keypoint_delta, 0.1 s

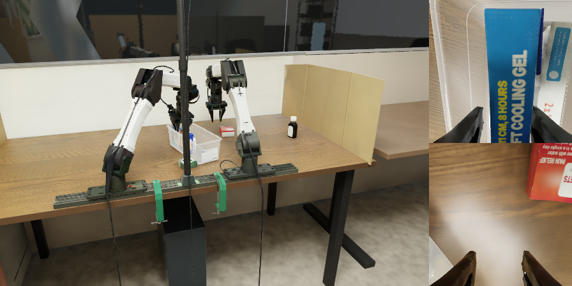R 8 470 1527, 0 100 0, 98 0 19, 37. L -162 489 1401, -13 98 14, 84 3 55, 35. Camera 577, 0 36 93, 100 0 0

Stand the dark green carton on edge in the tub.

R500500500504500501496500499 L504484499506498502512502508
